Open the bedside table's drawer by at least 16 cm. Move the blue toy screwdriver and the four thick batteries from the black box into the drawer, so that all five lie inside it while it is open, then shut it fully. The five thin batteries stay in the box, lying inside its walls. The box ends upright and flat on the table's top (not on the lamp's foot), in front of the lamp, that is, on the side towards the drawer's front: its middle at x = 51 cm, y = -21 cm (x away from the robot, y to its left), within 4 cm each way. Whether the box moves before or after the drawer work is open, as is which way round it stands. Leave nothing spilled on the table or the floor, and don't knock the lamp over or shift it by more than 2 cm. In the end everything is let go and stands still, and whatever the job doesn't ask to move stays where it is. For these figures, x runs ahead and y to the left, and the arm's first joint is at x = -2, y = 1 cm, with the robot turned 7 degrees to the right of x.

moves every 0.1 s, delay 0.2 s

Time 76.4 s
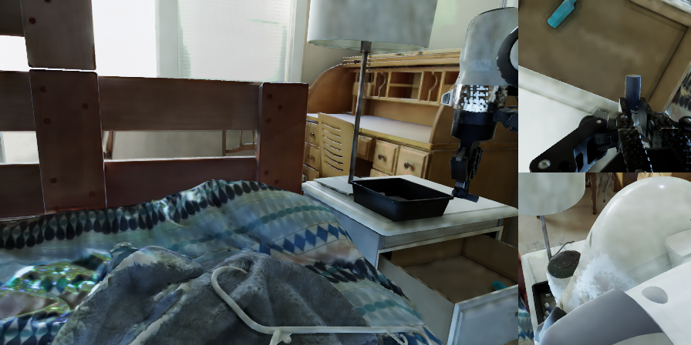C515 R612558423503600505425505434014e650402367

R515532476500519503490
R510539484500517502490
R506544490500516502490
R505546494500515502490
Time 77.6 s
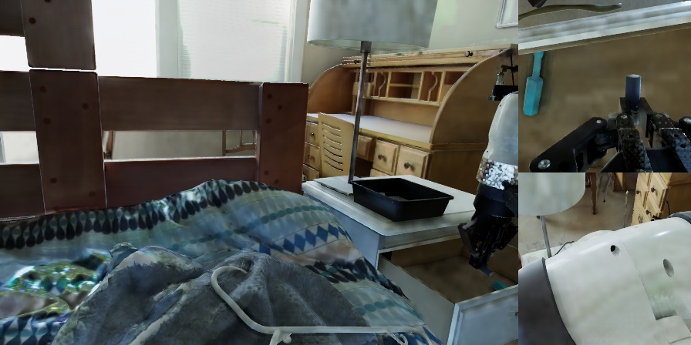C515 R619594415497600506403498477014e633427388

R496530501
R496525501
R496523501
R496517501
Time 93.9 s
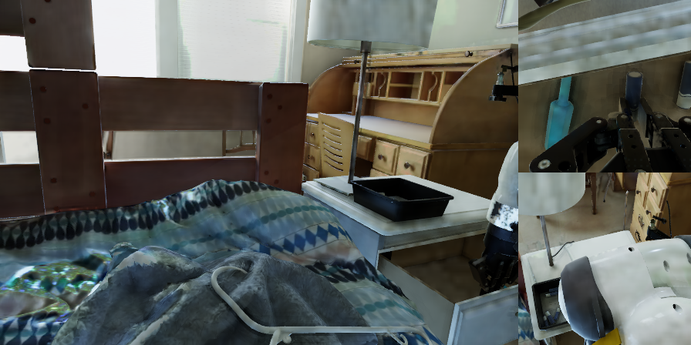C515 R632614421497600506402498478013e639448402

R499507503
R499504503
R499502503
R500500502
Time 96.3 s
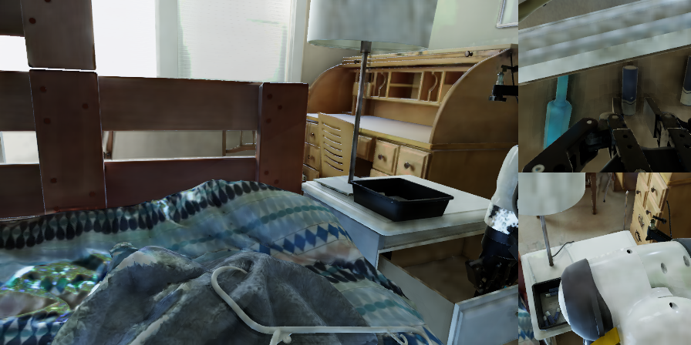C515 R631611423496600508402498481030e640445401

R494426486498498499540
R487426480498498499537
R481422477498497500528
R477416476499497500518
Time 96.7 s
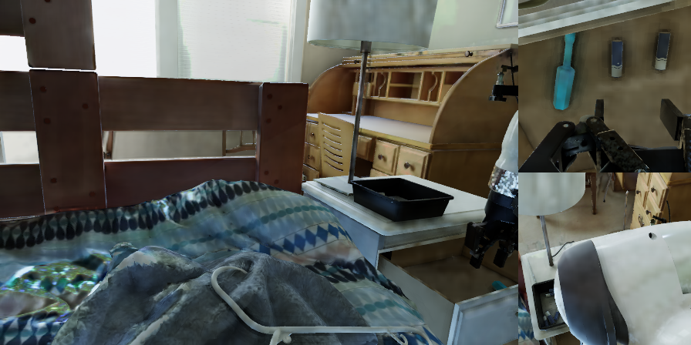C515 R629592424495599509402497480067e643426392

R484433479499498499509
R484432481499499499500
R482431481499500499500
R474434492500500500500
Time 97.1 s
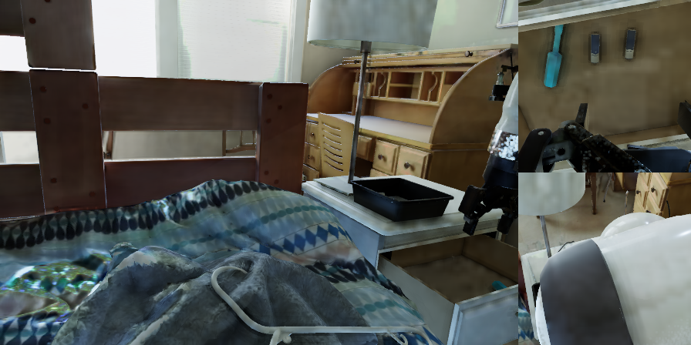C515 R622574421494599510403497474086e646411378

R467437501501499501500
R466453511502499501500
R467468518501499501500
R468485526501499501500
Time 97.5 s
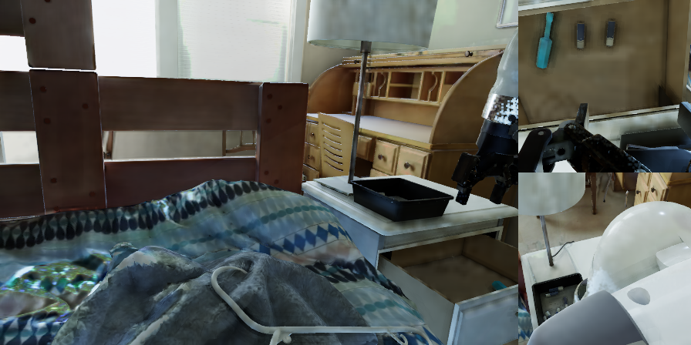C515 R613557422492599512404496471086e649401365

R468496532
R468503535500499501500
R466508537
R465511537499498501500
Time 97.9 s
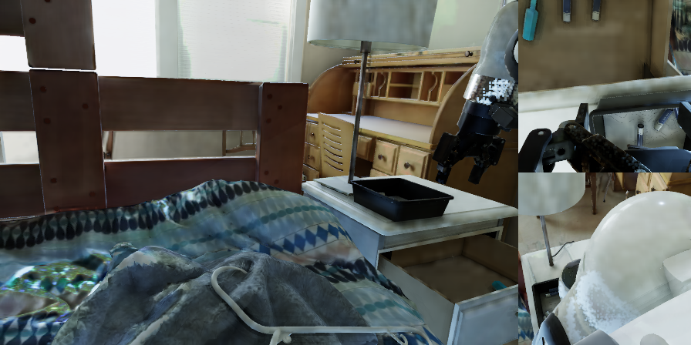C515 R605552430490598515405495468086e649401364

R465511538499497500500
R464511539499497500500
R465510539500497500500
R473508528
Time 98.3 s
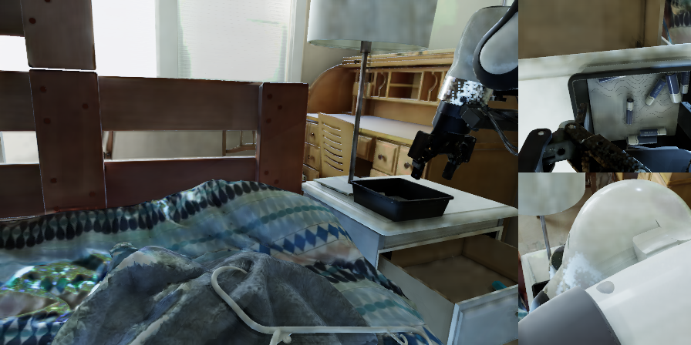C515 R596554441488598516406494466086e645405370

R475508526499498500500
R477507523499498500500
R478506523
R483504517
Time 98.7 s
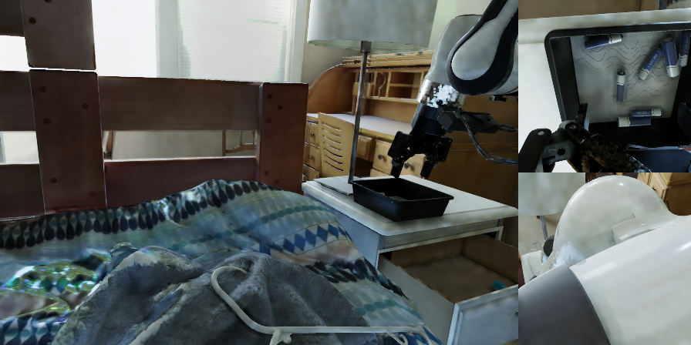C515 R589556449486598517407493463086e642410376

R485504514499498499500
R486504512
R486503511
R487503510
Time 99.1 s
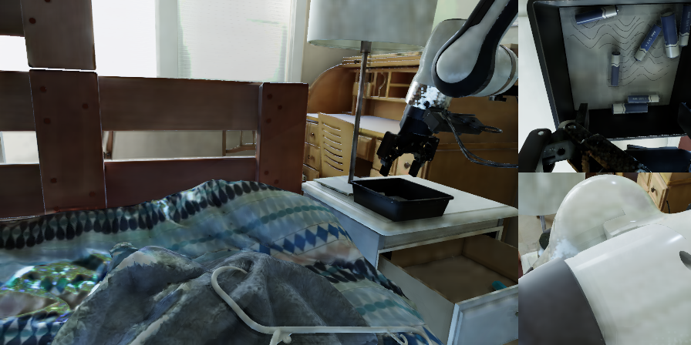C515 R585556454485597518408493462086e640413379

R488503509498499499500
R489503508
R489503508499499499500
R489502508
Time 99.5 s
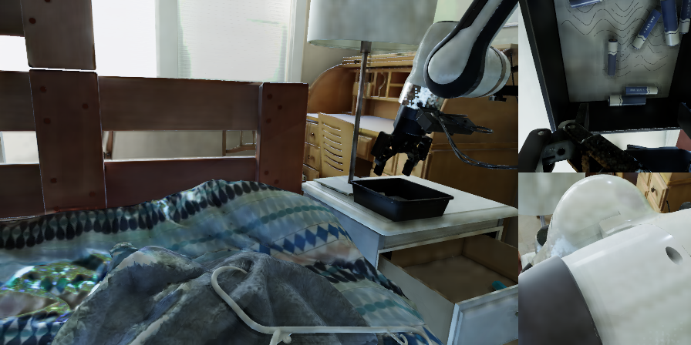C515 R583557457485597518408493461086e639415380

R491502505
R493502503
R495501500
R496501499
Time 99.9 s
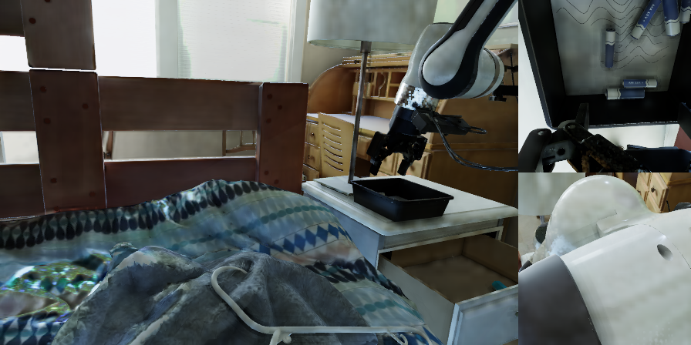C515 R581557459484597519408493461086e639416381

R496501499
R496500499
R496500500
R498500500
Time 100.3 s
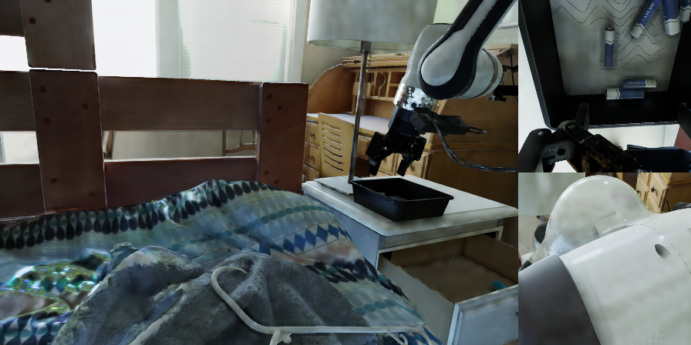C515 R581557459485597518408493461086e639416381

hold
R502501501
R502501501
hold
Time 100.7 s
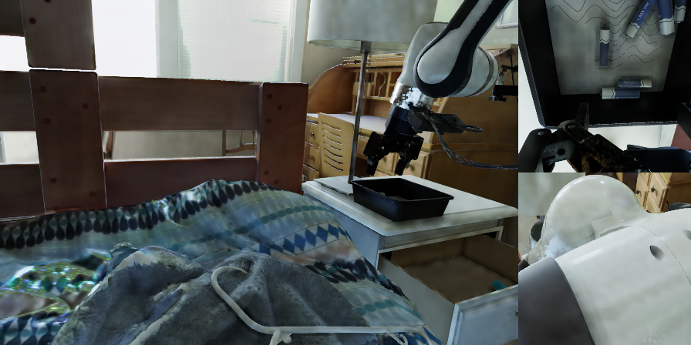C515 R580557459486597517409494460086e638416381

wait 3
R498511502
R497520504
R496527505
R496523506
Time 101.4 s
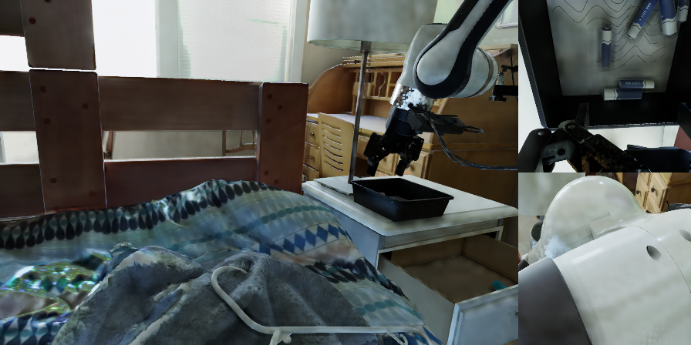C515 R580559459486598517408494461086e637418382

R495521507
R495517508
R495515507
R495513507
